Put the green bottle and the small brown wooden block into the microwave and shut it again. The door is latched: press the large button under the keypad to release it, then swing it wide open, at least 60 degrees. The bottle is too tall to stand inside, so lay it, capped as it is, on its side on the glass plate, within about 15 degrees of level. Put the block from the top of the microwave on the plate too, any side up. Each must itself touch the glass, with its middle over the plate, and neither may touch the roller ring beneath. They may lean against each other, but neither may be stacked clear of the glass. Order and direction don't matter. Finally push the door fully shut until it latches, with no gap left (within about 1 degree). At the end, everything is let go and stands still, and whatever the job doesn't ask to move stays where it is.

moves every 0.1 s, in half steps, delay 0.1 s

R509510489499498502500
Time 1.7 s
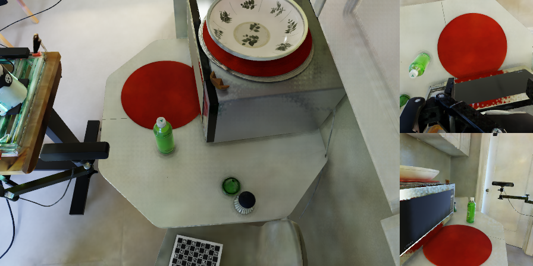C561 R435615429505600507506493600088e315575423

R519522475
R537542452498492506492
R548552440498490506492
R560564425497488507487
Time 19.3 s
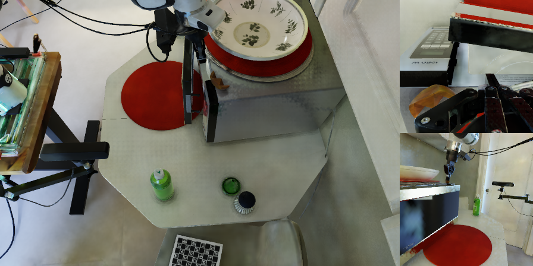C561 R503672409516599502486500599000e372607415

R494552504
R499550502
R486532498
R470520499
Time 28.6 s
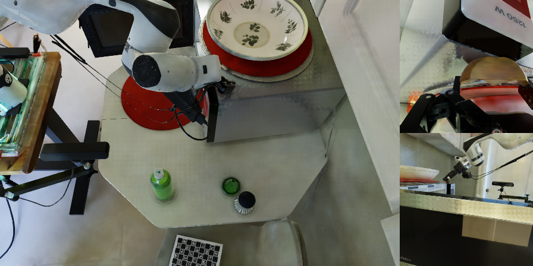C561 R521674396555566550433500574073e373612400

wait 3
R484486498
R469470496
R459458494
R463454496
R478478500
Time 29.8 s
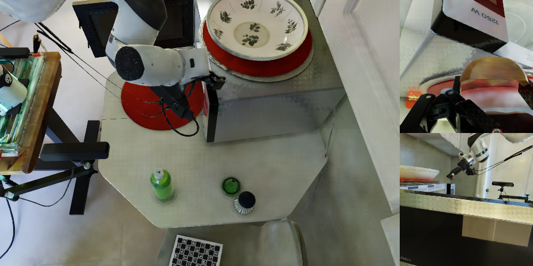C561 R514668395555567550433499574073e367604401

R502494501
hold
hold
R489500500499510502490
R478502500499518502490
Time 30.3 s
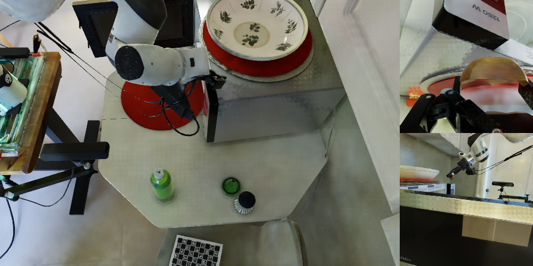C561 R514667395556566550434499575073e366603402

R454504501497534503490
R438504503496544505490
R423512503495552507490
R420514511495556507490
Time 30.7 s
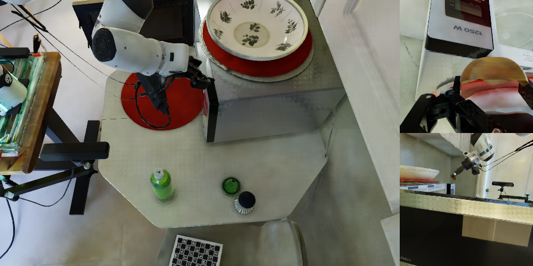C561 R505668394565568534455498589073e357593408

R423540536494550509490
R428558566494542510490
R456576588494520509490
R478576592495502507490
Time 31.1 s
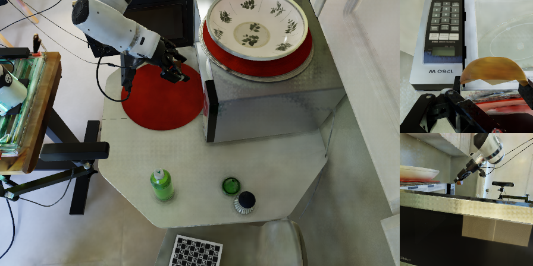C561 R491677405567573510485499599073e348585418

R494578590500494504490
R496576591499492504490
R494578601497492503490
R494576599499492504490
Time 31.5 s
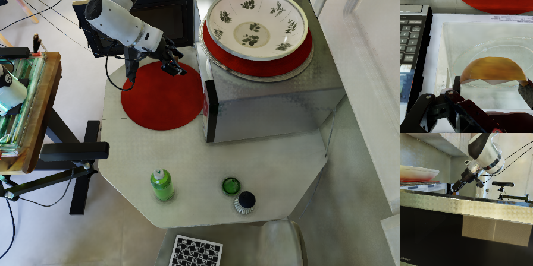C561 R488693425564576512481500598073e354589422

R505576595500492500490
R518576594499492497490
R542570584502494490490
R555564578504494484490
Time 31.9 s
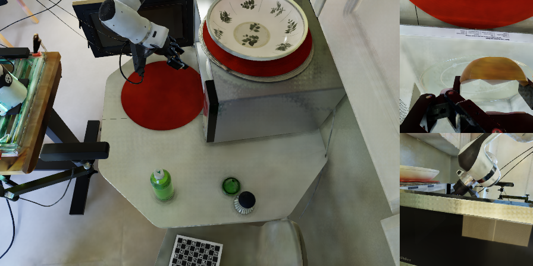C561 R489710446562577516475500597073e365599422

R578548557508496475490
R592544546508496471490
R589536547508496471490
R583528544506498474490
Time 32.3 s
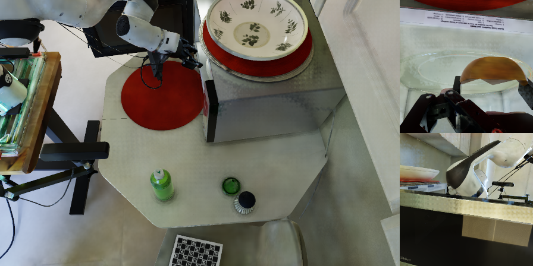C561 R504721457573565522472500596073e381622410

R577516529506498481490
R576512520505498483490
R565514515505496487490
R558514511504498489490
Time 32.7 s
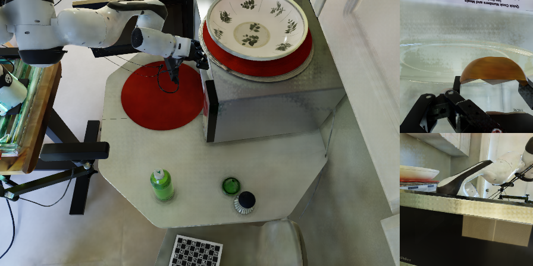C561 R519726463580554525470500595073e387642411

R538514507503498493490
R524512510
R509508506e501508513
R504500501
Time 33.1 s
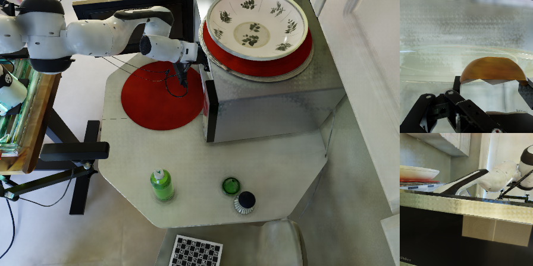C561 R526729464582550527469500595073e389651414

R499500502498500499515
R497500503500500500515
R497500501500500500515
R499498502500500500509
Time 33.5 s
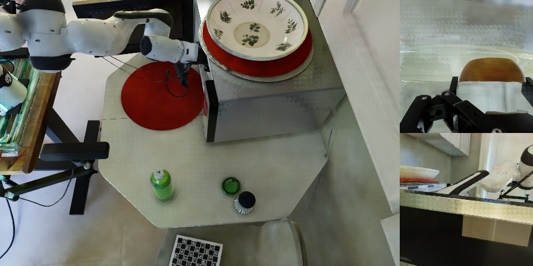C561 R526730464582550527469500595084e389651415

hold
hold
hold
hold
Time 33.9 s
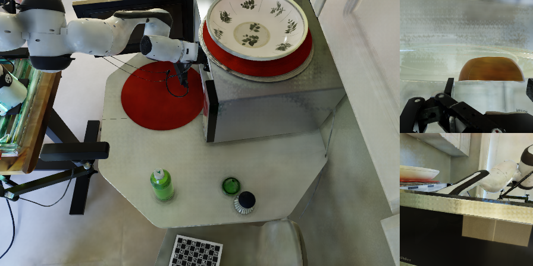C561 R526729464582550527469500595088e389650414

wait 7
R481488493499500504500
R464476488497500507500
R442462479496498511500
R432458475495494513500
R419460461493486517500
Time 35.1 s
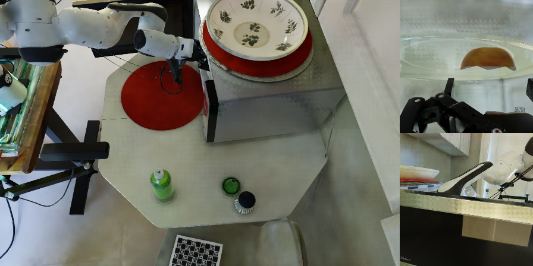C561 R518724461580555526469501595088e386638411

R411456453492480520500
R403448441490472526500
R399446440487470527500
R403452431484470528500
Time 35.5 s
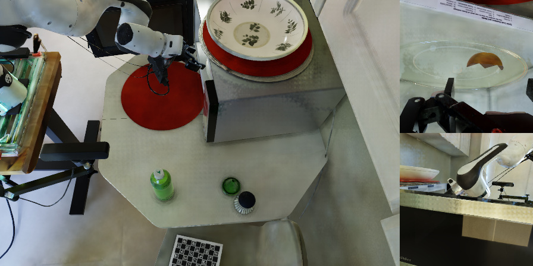C561 R501714450566568532455502589088e374614402

R409462420480470529500
R420476409475470531493
R429480404473470530493e442448509
R436490397470472531489e462470504
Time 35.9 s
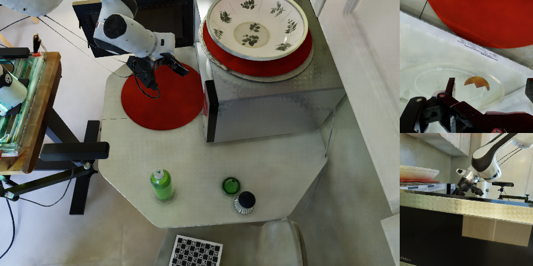C561 R483707432543585532436504577084e358595403

R441498390468472530494
R449494387466472530489
R453490393465472529494
R460488385462472530489
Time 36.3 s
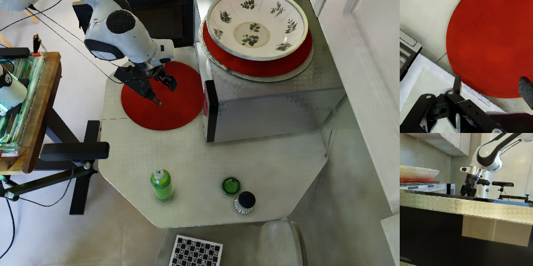C561 R470705409519597516422505562071e352590403

R469486380461472527494
R483482377460472525493
R491482378459472522500
R506476379459472520500
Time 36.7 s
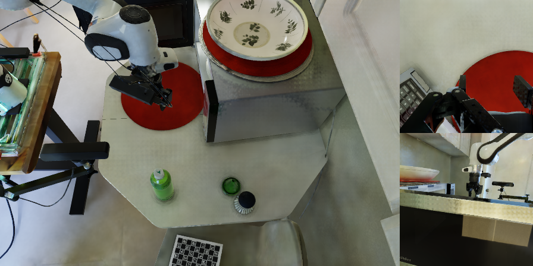C561 R464701383500599490410504544062e353591403

R515470379458474520500
R525466379456476517500
R531468381457474515500
R530472398465478512500
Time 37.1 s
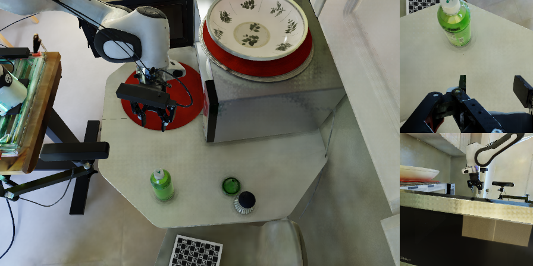C561 R466694357492591459403503525062e359596402

R524476408468482511500
R518482440477486508500
R512490464485490505500
R508496480494494504500
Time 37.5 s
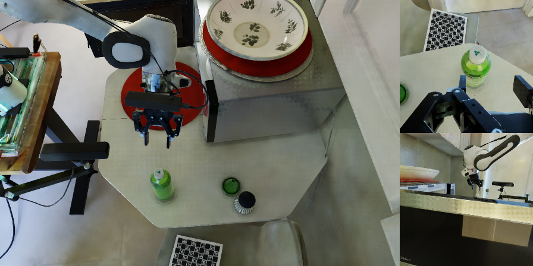C561 R471689341493581441401501513062e363600402

R507496481495496502500
R506502491
R503502497
hold
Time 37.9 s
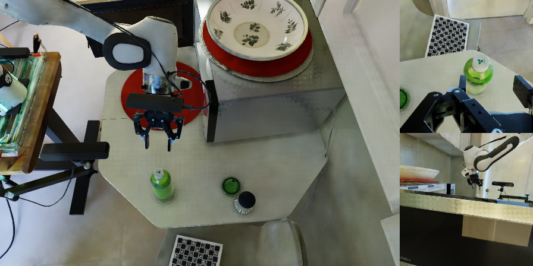C561 R471688339493579439401500511062e363600401

hold
hold
hold
hold
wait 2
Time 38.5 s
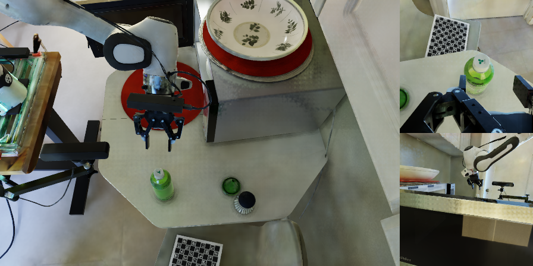C561 R472688339493579439401500511062e364601401

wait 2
R498518488
R497534475
R498550462
R499552459
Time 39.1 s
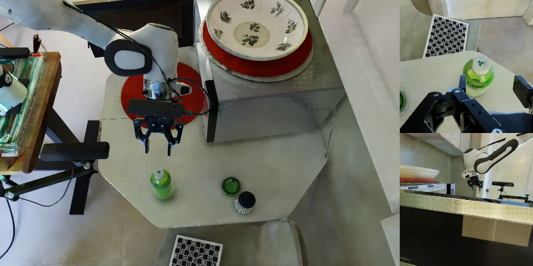C561 R471693335493579439401499511062e365602400

R500542468
R502534475
R500528478
R499528476
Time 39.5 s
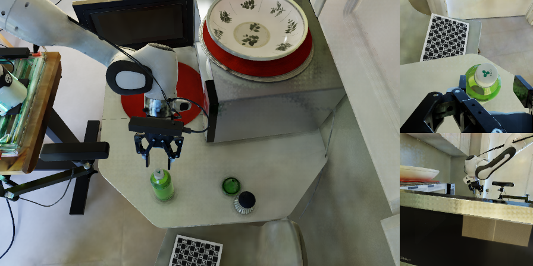C561 R471702329493579439401499511062e367606396

R498526478
R499522480
R501510492
R501502496
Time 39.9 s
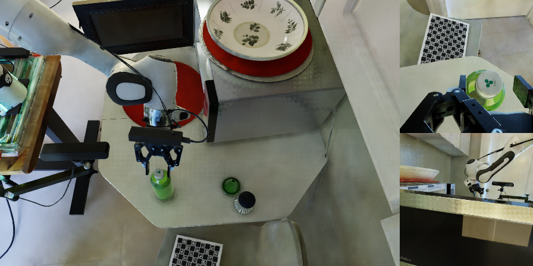C561 R470707325493579439401499511062e368609395

R502498501500500500460
R500500500500500500460
R500500500500500500460
R500500500500500500460
